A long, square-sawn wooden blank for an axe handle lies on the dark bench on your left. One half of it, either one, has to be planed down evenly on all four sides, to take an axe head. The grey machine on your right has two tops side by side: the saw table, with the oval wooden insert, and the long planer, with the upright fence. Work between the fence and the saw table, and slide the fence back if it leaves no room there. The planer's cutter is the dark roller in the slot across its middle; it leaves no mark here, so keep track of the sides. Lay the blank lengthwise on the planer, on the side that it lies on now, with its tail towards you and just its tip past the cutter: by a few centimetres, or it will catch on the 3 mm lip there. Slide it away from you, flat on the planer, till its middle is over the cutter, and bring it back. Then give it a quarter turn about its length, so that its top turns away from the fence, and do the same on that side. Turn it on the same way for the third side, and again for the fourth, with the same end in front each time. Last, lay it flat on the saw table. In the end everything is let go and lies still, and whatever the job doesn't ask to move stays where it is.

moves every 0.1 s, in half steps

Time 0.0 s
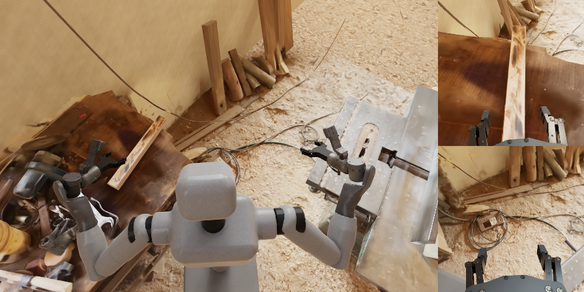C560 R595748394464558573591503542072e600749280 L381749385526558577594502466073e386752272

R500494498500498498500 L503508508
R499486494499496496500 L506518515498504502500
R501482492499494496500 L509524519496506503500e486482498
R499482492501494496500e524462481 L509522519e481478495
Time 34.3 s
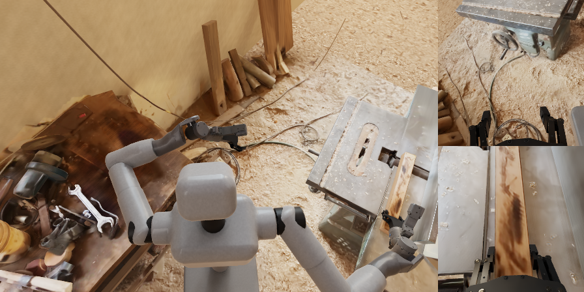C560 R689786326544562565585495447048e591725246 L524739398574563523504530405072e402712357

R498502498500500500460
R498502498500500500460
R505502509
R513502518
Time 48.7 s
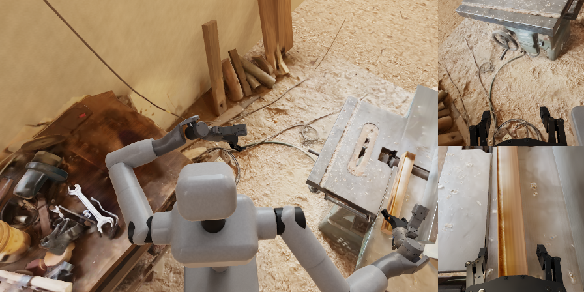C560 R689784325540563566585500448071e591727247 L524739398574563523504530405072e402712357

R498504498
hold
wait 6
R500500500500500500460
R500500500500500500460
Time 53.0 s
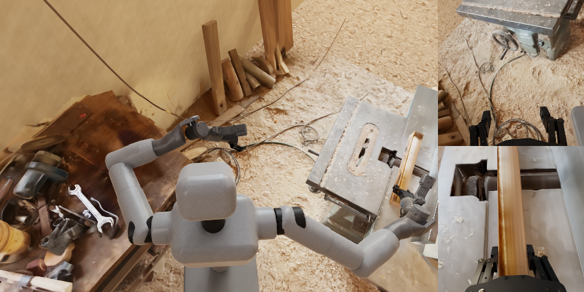C560 R709784355542563566585500447039e612727275 L524739398574563523504530405072e402712357

R516498528
R514498528
R514498530
R511498525
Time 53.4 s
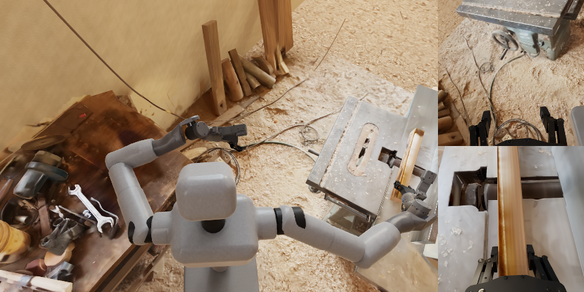C560 R712784360542563566585500447039e614726281 L524739398574563523504530405072e402712357

R506498513
R501498506
R493498493
R486498484
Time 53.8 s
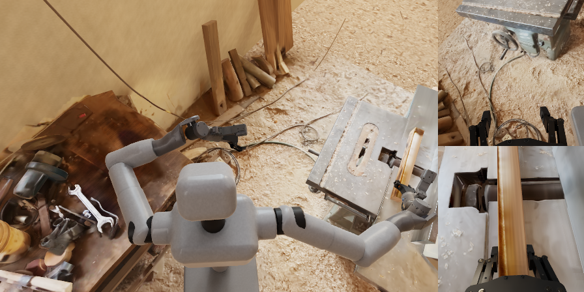C560 R712784361541563566585500447039e614726281 L524739398574563523504530405072e402712357

R485498476
R484498474
R484498474
R484498474
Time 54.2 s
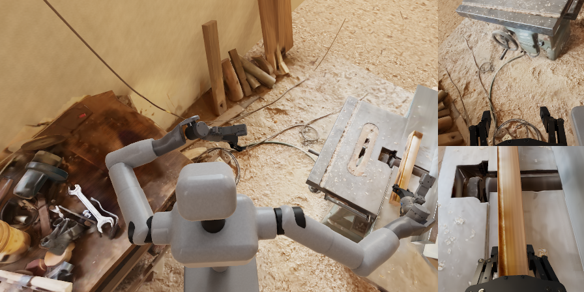C560 R709784356541563566585500447039e611727275 L524739398574563523504530405072e402712357

R484498474
R484498474
R484498474
R486498474
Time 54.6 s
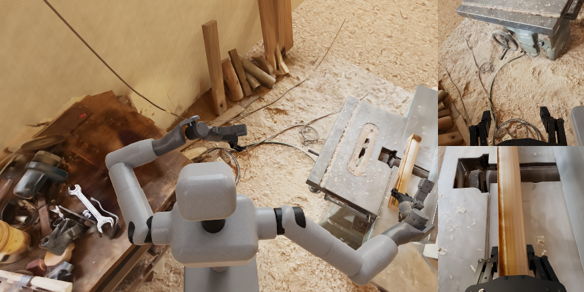C560 R705784351541563566585500447039e609728269 L524739398574563523504530405072e402712357

R486498474
R484498474
R484498474
R484498474
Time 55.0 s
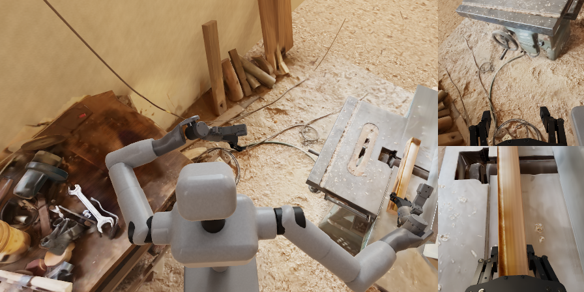C560 R702784346541563566585500447039e605728264 L524739398574563523504530405072e402712357

R484498474
R485498476
R484498474
R484498474
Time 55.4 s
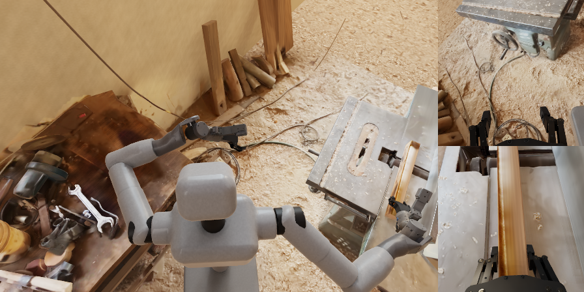C560 R699784341541563566585500447039e602729259 L524739398574563523504530405072e402712357

R484498474
R484498474
R484498474
R484498474
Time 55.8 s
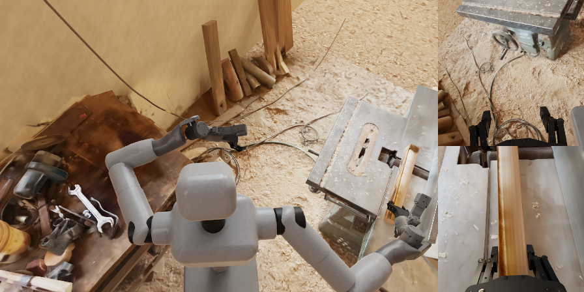C560 R696784336541563566585500447039e599728255 L524739398574563523504530405072e402712357

R487498476
R487498480
R490498483
R492498483498502498490
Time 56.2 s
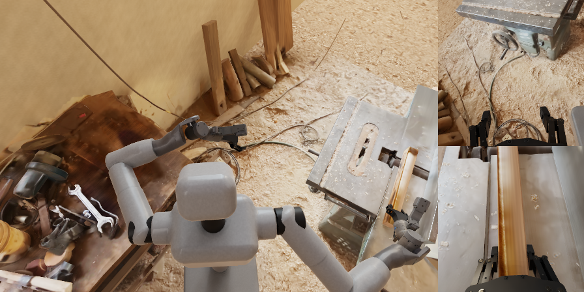C560 R694784332541563566585500447039e596728252 L524739398574563523504530405072e402712357

R492498485
R492498485
R494498485497500496490
R494498487
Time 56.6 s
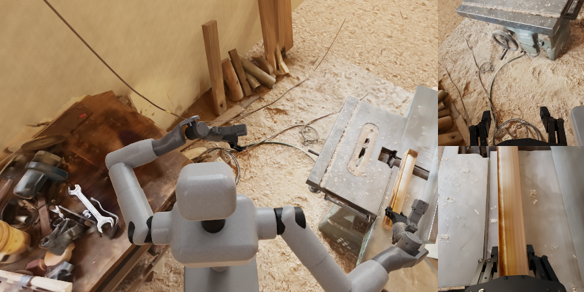C560 R692784329543563565585498447039e594728249 L524739398574563523504530405072e402712357

R494498489
R494498489500500498490
R497498490
R497498490497500496490
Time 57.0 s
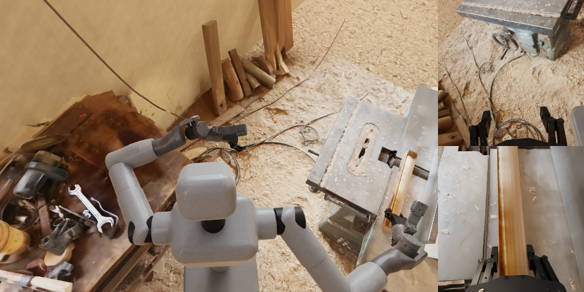C560 R691784327543563564585496447039e592728248 L524739398574563523504530405072e402712357

R497498490
R495498491
R497498492
R497498494
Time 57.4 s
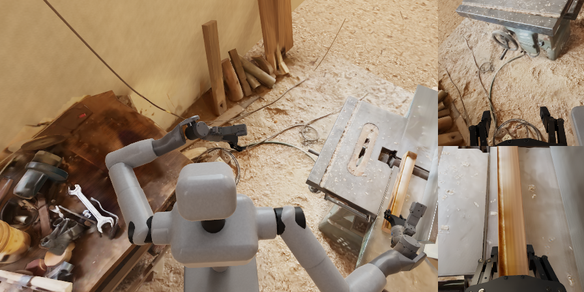C560 R690784326544563564585495447039e591727246 L524739398574563523504530405072e402712357

R499496496490502483490
R501494496482502470490
R500496498479500467490
R498496500479500467490
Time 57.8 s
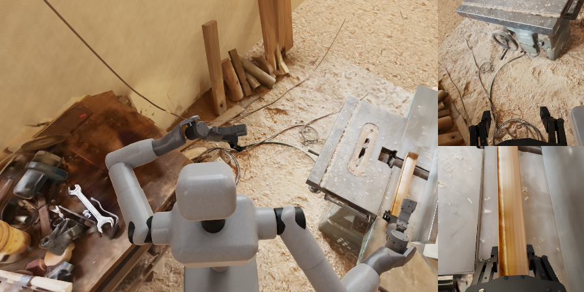C560 R690784325557561556581472449039e587727244 L524739398574563523504530405072e402712357

R498498500479500467490
R498498502482500468490
R498500502482500468490
R498502500479500467490
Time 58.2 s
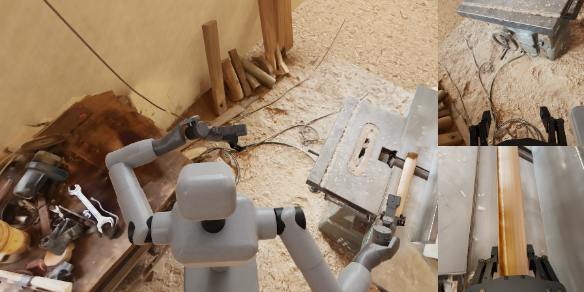C560 R691783325569554548572449454039e585728243 L524739398574563523504530405072e402712357

R498502500479500467490
R498504502482500468490
R498504502482500468490
R499504504479500467490
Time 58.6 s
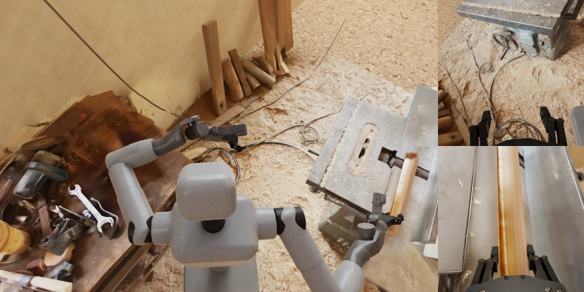C560 R691784325581543541557427464039e584729243 L524739398574563523504530405072e402712357

R499504504489500481490
R497502506
R499500504
R499500504
R499500504
R499500504
R499500504
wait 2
R498500502500500500517
